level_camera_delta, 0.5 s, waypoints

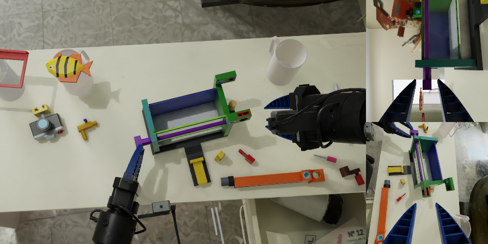R 186 880 268, -56 79 25, -8 -35 93, 35. L -105 1024 226, 27 0 96, 0 100 0, 38. Camera 1125, 0 96 28, 100 0 0

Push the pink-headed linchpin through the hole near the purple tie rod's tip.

R587576482485515500501 L493501475500500500501
